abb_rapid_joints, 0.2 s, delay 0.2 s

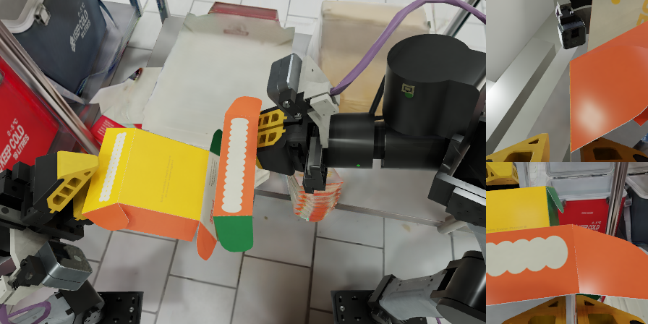R joints 50 87 134 -66 -28 -7, 155 -24 538, 18 94 -28, 98 -20 -4, 1. L joints -47 40 66 -2 19 70, 112 134 550, 35 -85 39, -4 -43 -90, 14. Camera -34 -18 875, 43 0 -90, -1 -100 0
T_ROB_R: MoveAbsJ [50.3,86.5,134.3,-66.1,-27.6,-6.6], vmax, fine, tool0;
T_ROB_R: g_MoveTo 1.5;
T_ROB_L: MoveAbsJ [-46.9,39.9,65.9,-1.6,19.1,70.0], vmax, fine, tool0;
T_ROB_L: g_MoveTo 14.2;

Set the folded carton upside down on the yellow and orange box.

T_ROB_R: MoveAbsJ [50.2,86.4,134.0,-65.6,-27.7,-6.7], vmax, fine, tool0;
T_ROB_R: g_MoveTo 0.0;
T_ROB_L: MoveAbsJ [-46.3,40.3,65.9,-1.8,20.3,69.5], vmax, fine, tool0;
T_ROB_L: g_MoveTo 0.0;
